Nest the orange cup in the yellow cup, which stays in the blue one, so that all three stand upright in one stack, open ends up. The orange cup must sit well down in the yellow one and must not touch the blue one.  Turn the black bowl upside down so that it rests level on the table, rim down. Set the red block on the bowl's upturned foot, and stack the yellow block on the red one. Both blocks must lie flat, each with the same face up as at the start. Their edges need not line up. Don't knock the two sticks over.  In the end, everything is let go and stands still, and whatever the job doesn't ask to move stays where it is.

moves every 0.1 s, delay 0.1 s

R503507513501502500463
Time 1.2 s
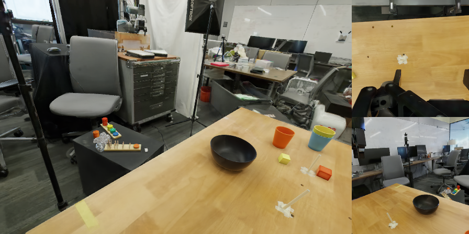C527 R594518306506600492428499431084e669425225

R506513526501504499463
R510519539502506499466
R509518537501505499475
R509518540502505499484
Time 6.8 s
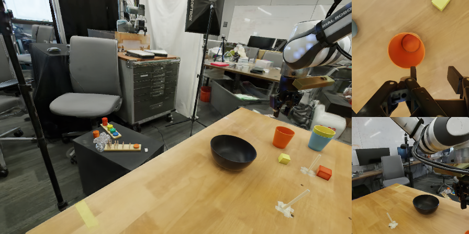C527 R620571411514599503403514478046e630455303

hold
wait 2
R503514500
R507528501
R508535502
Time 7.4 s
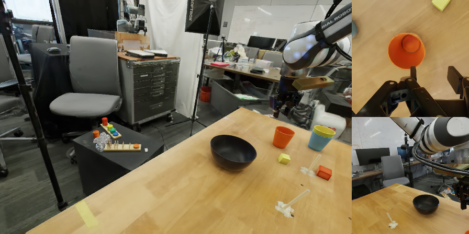C527 R620572411514599502403514479046e630456303

R508539505
R505536507
R502530508
R500520508503498501500
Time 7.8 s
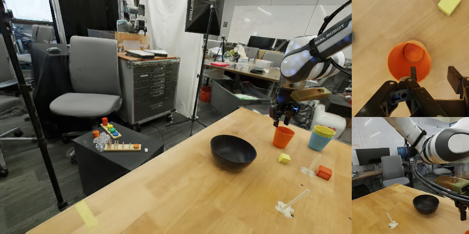C527 R623583410515599500403515479046e630460306

R499515508503498501500
R498512507503498502500
R498512507502498502500
R499511507502498502500
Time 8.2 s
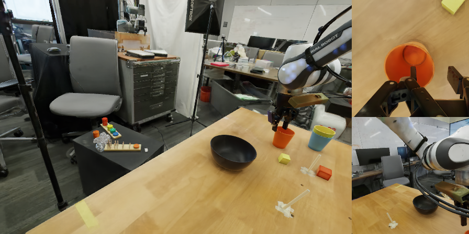C527 R624588410515599501403515479046e629463308

R499511506502498502500
R498511505503498502500
R497509505503498502500
R496507504503498502500
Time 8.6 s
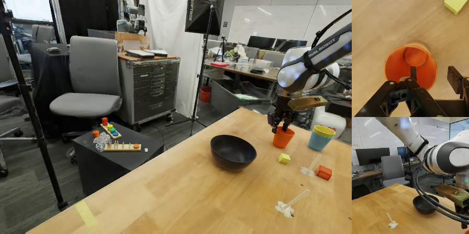C527 R625591411516599500403515480046e629465309

R496504503502498502500
R497503502502498502460
R497502501502498502460
R497502501502498502460
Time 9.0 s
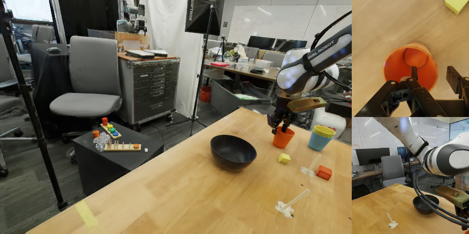C527 R625592411516599500403515480039e629465309

R497502501502498502465
R497502501502498502474
R497502501502498502483
R497502501502498502493
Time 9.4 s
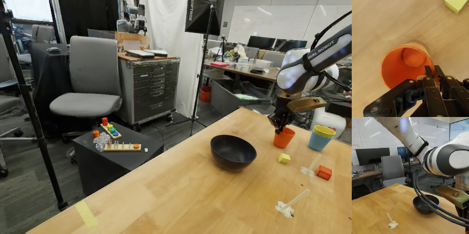C527 R624592411515599501403515480006e629465309

R499502499
R499502498
R499502496
R499502496
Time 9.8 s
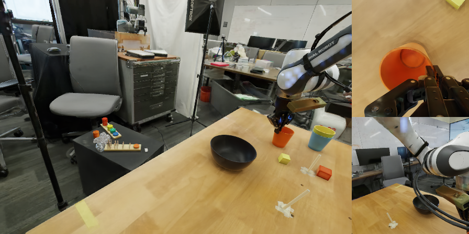C527 R624592412514599503403515479004e630465309

R499502496
R499489496
R499477496
R506459497500507500496
R513442497499514500496
R528436497498521500496
R539435497498525500496
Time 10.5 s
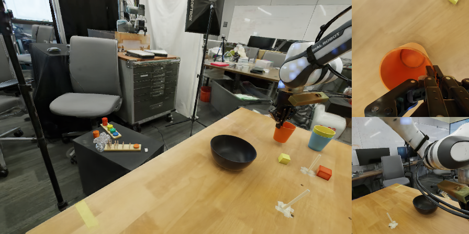C527 R625584414513599504402514485004e631462308

R548442500498527499496
R553450502498528499496
R550461503497526499496
R546468504497524499496
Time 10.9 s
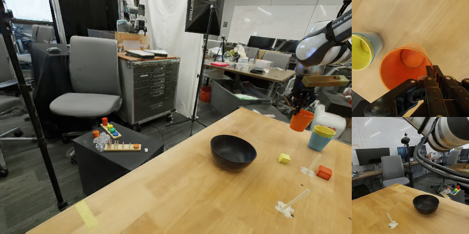C527 R640568416513599501401513509004e635456305

R538475504497521499496
R537478505498520499496
R536481506498519499496
R534483507498518499496
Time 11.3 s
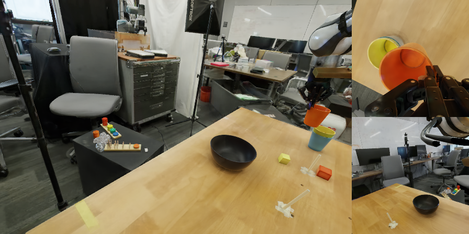C527 R653561417512599498405512528004e640455306

R526487506498514498496
R522493506497512498496
R517497505497511498496
R515499505497511498496
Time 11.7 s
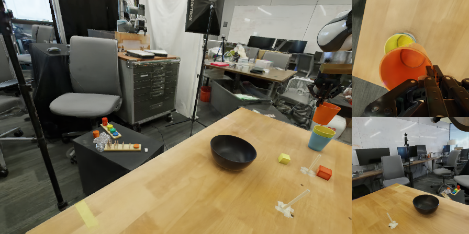C527 R662559419511599496409512540004e643456307

R514499504498510498496
R513498504498509498496
R511497503498508498496
R510496502498507499496
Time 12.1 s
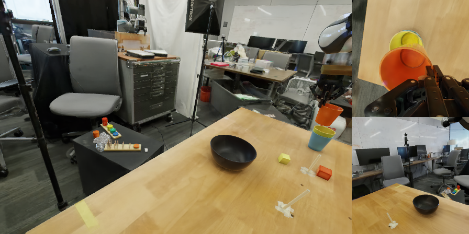C527 R666560420511599495412512546004e644459309

R510496502497507499496
R510496502497507499496
R507496502497506498496
R504496501498505498496
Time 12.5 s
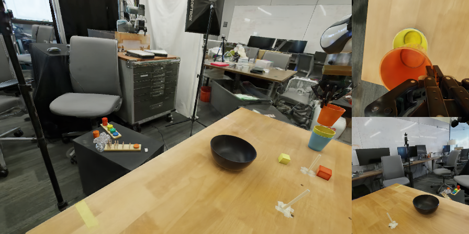C527 R669560420511599495414512550004e645460310

R501495500498504498496
R500495500498503498496
R500494500498503498496
R500494500498503498496
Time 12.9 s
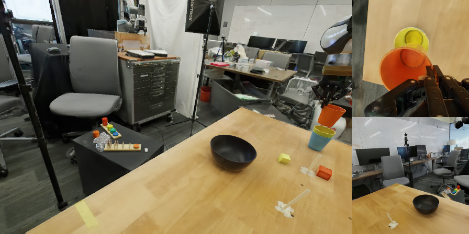C527 R670561421511599494415512551004e646461310

R500495500498502498496
R500497500
hold
hold
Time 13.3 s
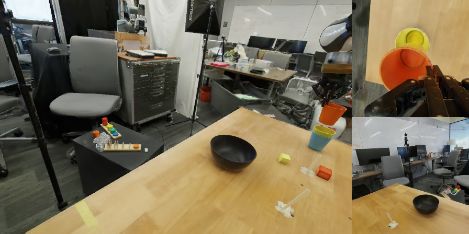C527 R670559421512599493416514553004e645461311

hold
hold
hold
hold
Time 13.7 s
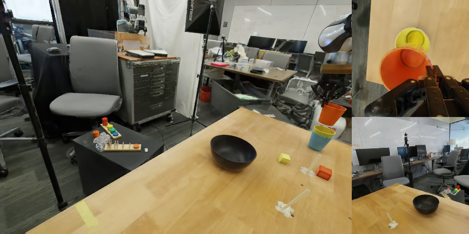C527 R670559421512599492416515553004e645462311

hold
R499505494
R498511489
R498526489
R498538491
R499541495
R499541498
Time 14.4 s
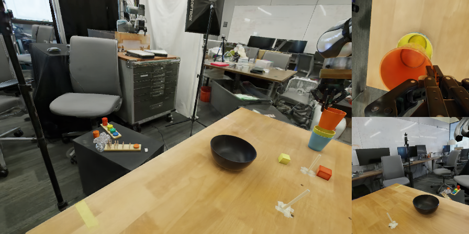C527 R670565418513599490416516553004e644463311

R498536500
R497529501503500502496
R496520502503500502496
R496517502503500502496
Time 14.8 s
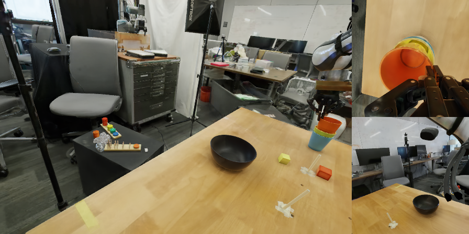C527 R670575418514599490417517552004e644467313

R497514502503500502496
R497514502503500502496
R498513502503500502496
R498514502503500502496
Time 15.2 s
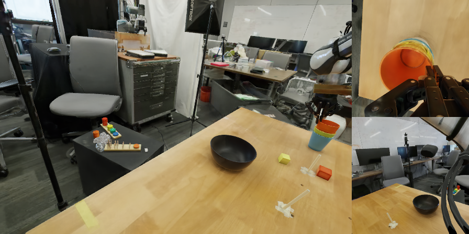C527 R670579418514599490416517552004e643468314

R498514501503500502496
R498511501503500502496
R498509500503500502496
R498506500503500502496
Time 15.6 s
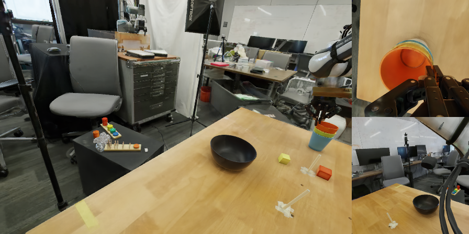C527 R670581417514598490416517552004e643470315

R498505499503500502521
R498505498503500502521
R497505498503500502520
R497504498503500502511
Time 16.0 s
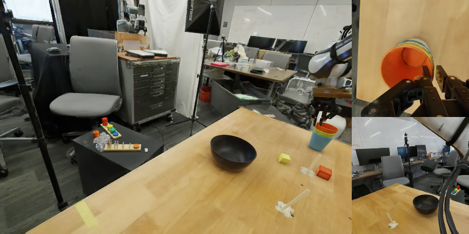C527 R670582417514598490416517552018e643470315

R497504498503500502500
R497503498503500502500
R496503498503500502500
R496502497502500503500
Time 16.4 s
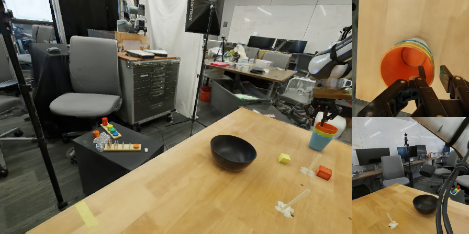C527 R670583418514599491416517552025e643470315

R497499497
R499497497
R500496498
R500497499
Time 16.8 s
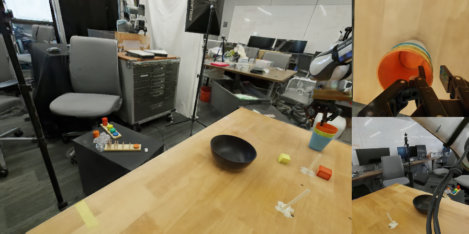C527 R669583417512599492416514553025e644468314

hold
hold
R500503501
R501502501
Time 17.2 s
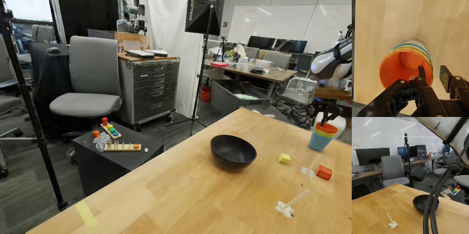C527 R669582417511599493416514553025e644467314

R501502501
R501502502
R501502502
R501502502
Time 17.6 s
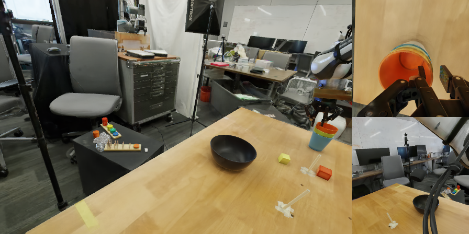C527 R669582417511599492416513553025e644467314

R501502502
R501502502
R501501502
R501501502
R501500502
R501500502
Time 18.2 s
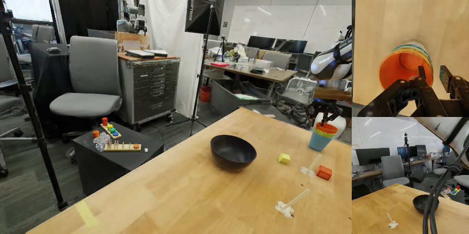C527 R669583416511599492416514553025e644467314

R501500502
R501500502
R499485503
R497470504
R484466498501500498537
R470467488502500497537
R459471479502501496534
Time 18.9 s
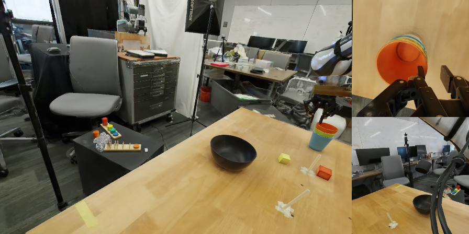C527 R668578420512599496416512552032e643466313

R466479476501502496525
R466485473502502495517
R467490471503502495508
R464492470504502494500
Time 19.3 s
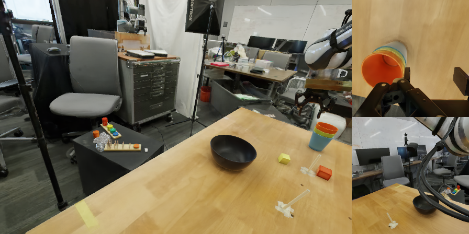C527 R655573418513599499415512552061e637461309

R471492471503501495500
R468492471504501495500
R467491471505502495500
R463492470505502495500
